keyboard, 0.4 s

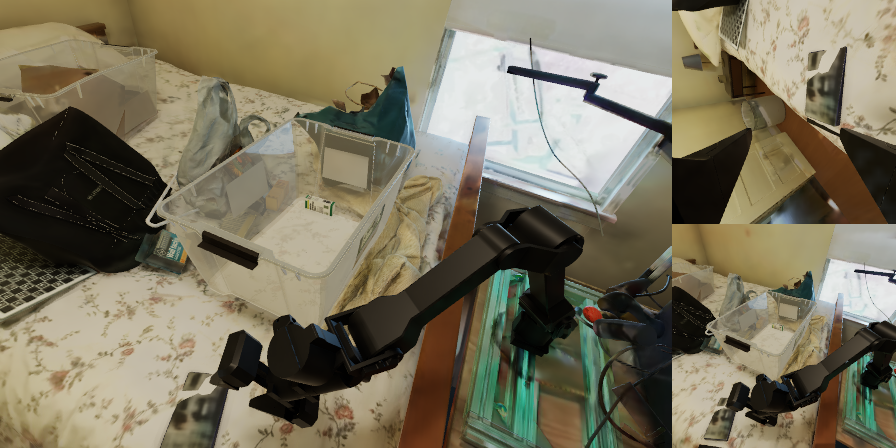R -105 535 236, -80 59 6, 59 81 -2, 81. Camera 703, 5 64 76, 100 -8 0

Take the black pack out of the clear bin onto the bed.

esc
